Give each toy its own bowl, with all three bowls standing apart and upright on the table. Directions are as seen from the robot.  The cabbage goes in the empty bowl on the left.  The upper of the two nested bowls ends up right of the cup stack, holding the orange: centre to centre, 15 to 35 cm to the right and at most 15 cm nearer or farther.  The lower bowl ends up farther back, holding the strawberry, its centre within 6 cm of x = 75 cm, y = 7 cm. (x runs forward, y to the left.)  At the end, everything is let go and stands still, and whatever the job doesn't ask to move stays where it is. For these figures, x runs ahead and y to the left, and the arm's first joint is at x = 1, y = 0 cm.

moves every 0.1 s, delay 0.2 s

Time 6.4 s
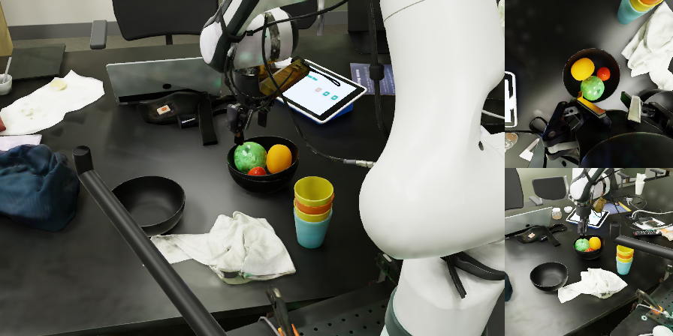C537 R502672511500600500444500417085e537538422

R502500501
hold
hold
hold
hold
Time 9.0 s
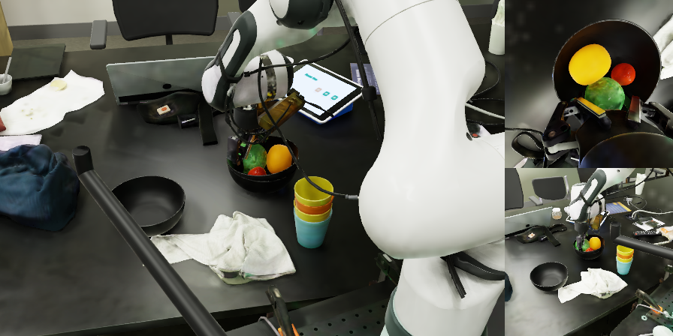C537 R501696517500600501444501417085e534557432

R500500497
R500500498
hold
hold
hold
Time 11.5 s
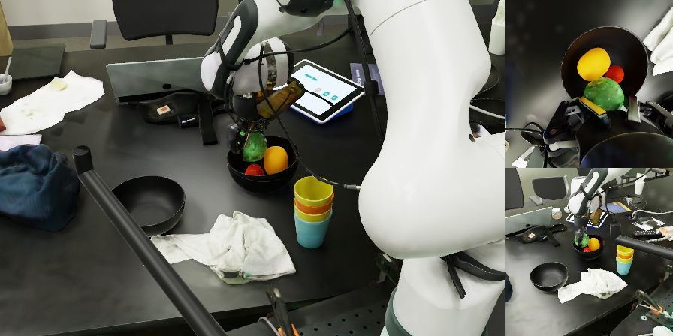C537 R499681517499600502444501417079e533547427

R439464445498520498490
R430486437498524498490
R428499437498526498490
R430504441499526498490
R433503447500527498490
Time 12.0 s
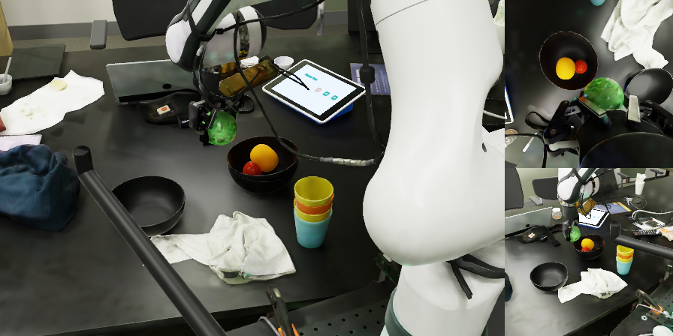C537 R474669497498600500428499431079e527537416

R434507452501528498490
R434512455501529498490
R446532465502529498490
R457552476502530498490
R474567492502527498490
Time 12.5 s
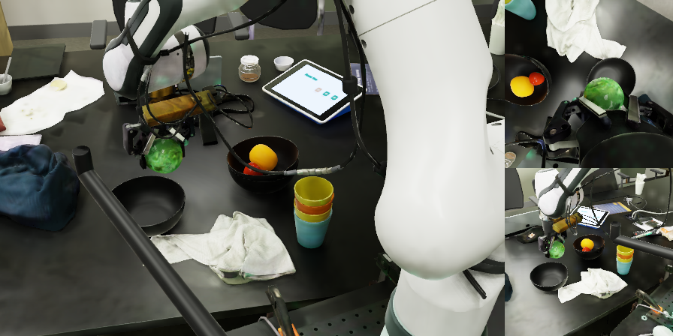C537 R449672476499600498410498456079e515539410

R486575504502524498490
R492565513502517498490
R493552517502512499490
R492538516502507499490
R490529514502505499490
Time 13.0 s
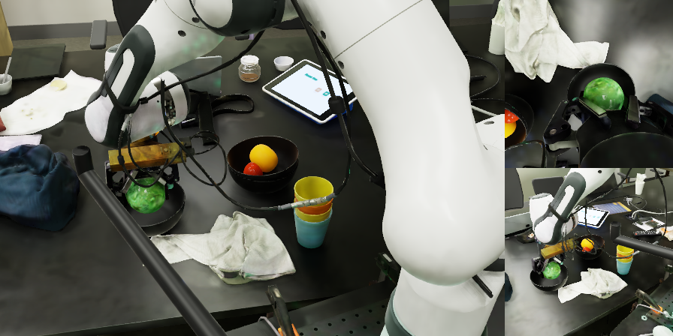C537 R446693472500600498403500476079e508548410

R490519512502504499490
R491513511502504499490
R492509510502503500490
R493507510502503499490
R493507509502503499490
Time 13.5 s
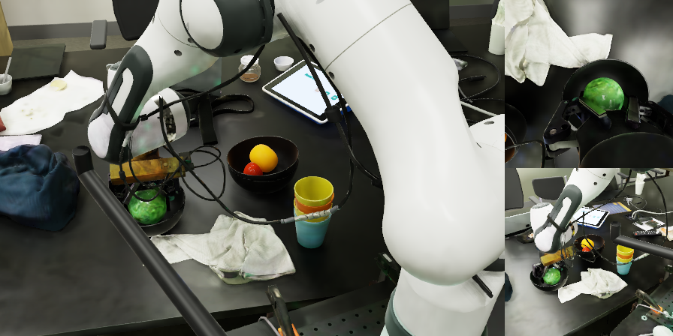C537 R446698473500600498403500478079e506554412

R494507509502503499490
R495507507502502499490
R496506505
R498504502
R499501501
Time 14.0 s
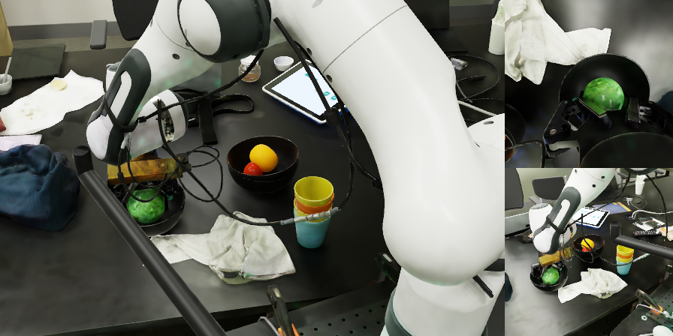C537 R444699475500600500402500480079e505555412

hold
R501498500
R502498499
R502499499
R502499498
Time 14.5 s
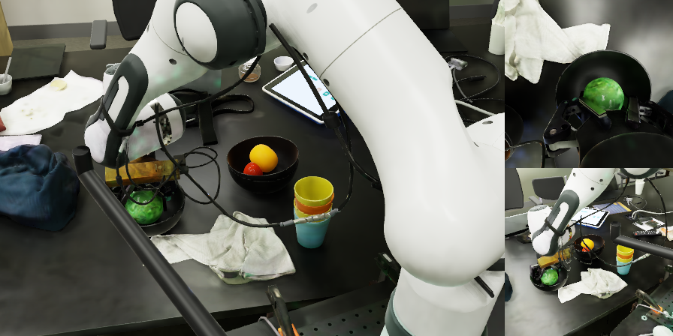C537 R444700475501600500402501480079e504557412

R502499498
R502499498
R502499498
R502499498
R502499498
R502499498
R502499498
R502499498
R501498499
R501498499
R501498499
R501498499500500500514
R501497499500500500506
R501486499500500500506
R500474500
R501453500500502500500
R502436500500503500500
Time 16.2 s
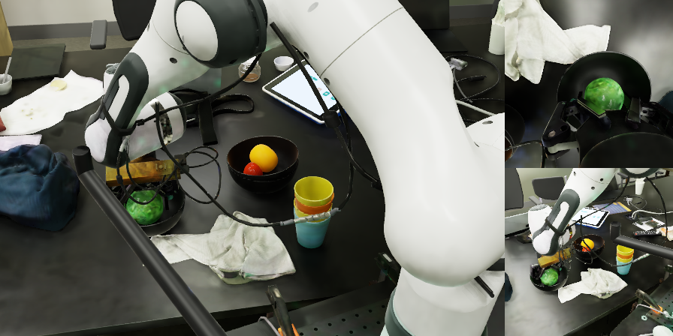C537 R444698475501600500402501480085e505554411

R520431505500509501487
R538433508500515502487
R561456514500518502482
R576478517500519502492
R584495519500518502485
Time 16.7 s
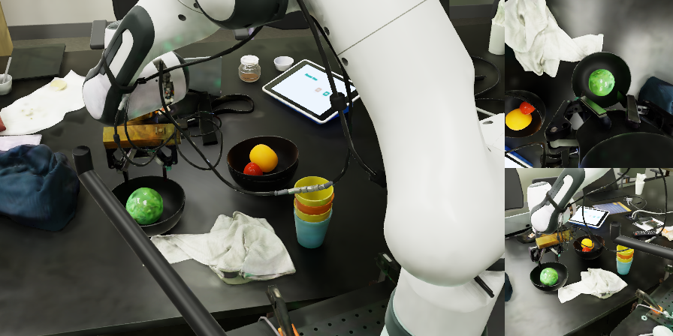C537 R450675479499600501401499490071e512541408

R583504522501518503493
R580506524502517504486
R577505525502516505493
R576503527503515505485
R576502528503514504490
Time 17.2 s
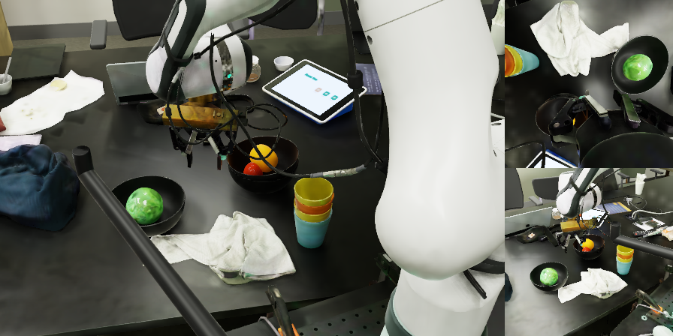C537 R483675487498600499401498514052e524532410

R576501529503514504485
R576501530503514504492
R570502529504513503487
R565502528504512503495
R548502523504509502493
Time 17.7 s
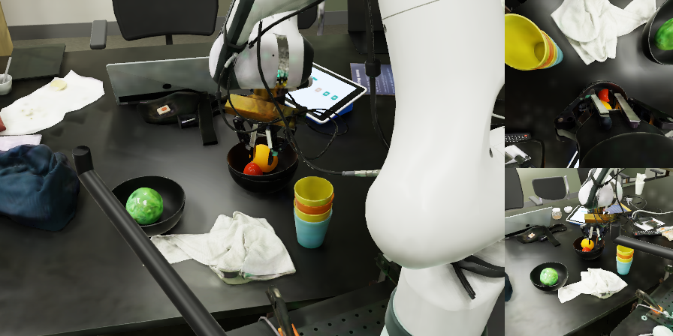C537 R516676497494600500407494535030e536530415

R534501519503507502500
R517501515503504501500
R505501512503501501500
R499501510503500501500
R498501510503499501500
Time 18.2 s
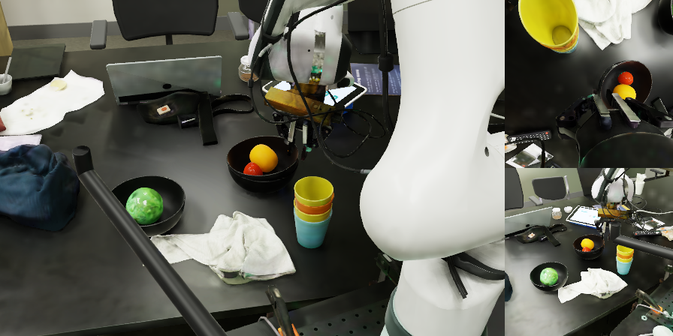C537 R528676501493600501410493543025e541530417

R498501510503499500500
R498501510503499500500
R498502509503499500500
R498502507
R498503505
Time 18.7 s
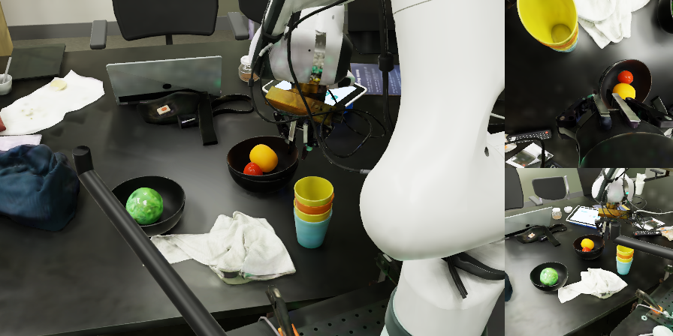C537 R528676502492600502410492543025e541530417

R499503504
R500504503
R500504502
R501503502
R501502501
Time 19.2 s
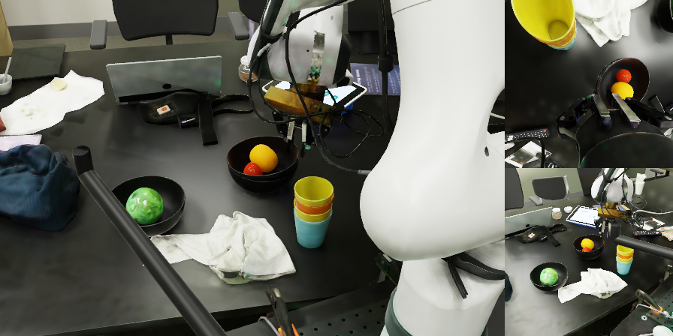C537 R527676503492600504410491542025e541531418

hold
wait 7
R500510501
R501522503
R500528502
R498532502
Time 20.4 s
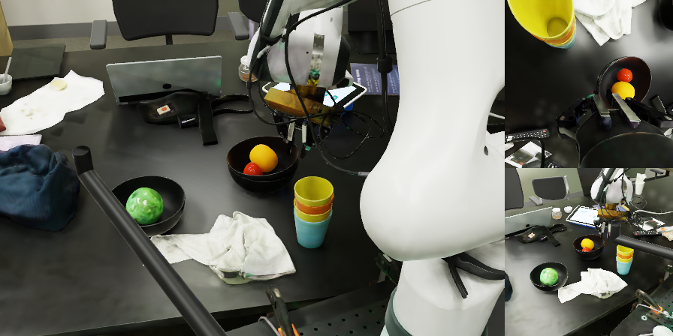C537 R527678503492600504410492542025e540532419

R497524502
R496515503
R496506503
R496501503
R496500503
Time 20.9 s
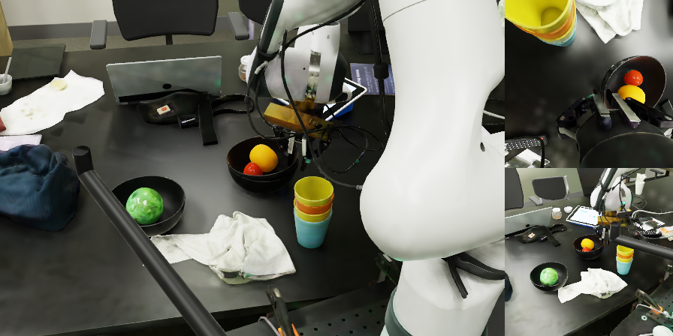C537 R528686503494600503410493542025e539537422

R497500502
R498501501
hold
hold
hold
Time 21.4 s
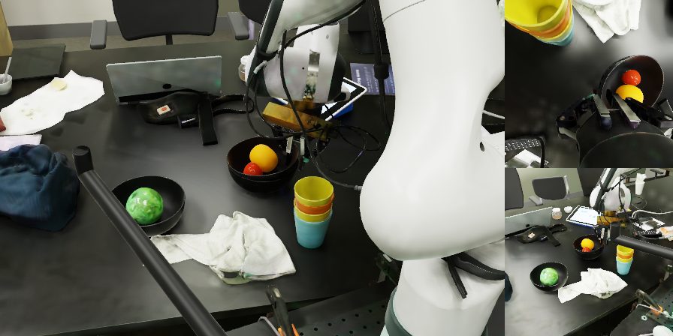C537 R527686504493600504410492542025e539537422

hold
hold
hold
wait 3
R500500500500500500474
R500499500500500500474
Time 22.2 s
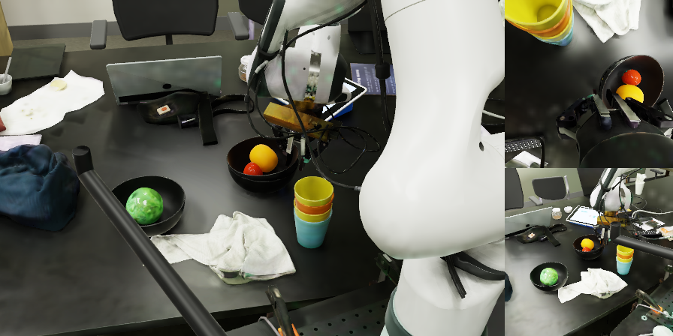C537 R527686504492600503410491542025e540537423

R500499500500500500477
R500499500500500500487
R500489500
R500479500
R500462500501500503500
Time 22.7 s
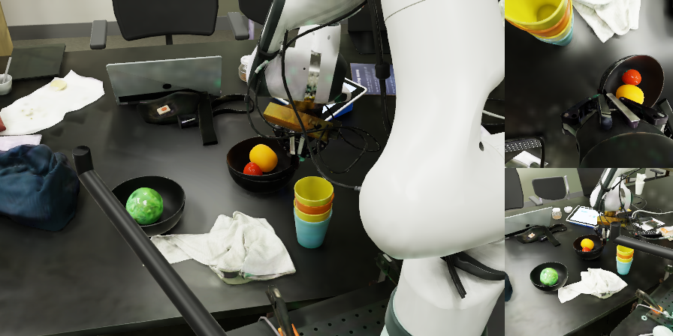C537 R527686504492600504410491542004e540536422

R500445498502500505496
R511433493502500508496
R522427485502500509496
R544442476500500508496
R560460469499500505496
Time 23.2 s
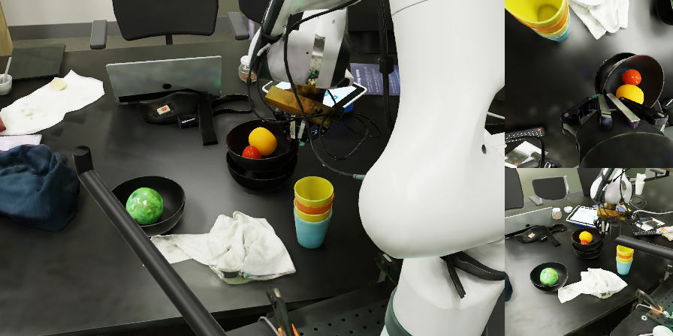C537 R528673508487599509410485542004e544531418

R570480465498500503496
R573493465498499502496
R572501466498499502496
R571504469
R569508472
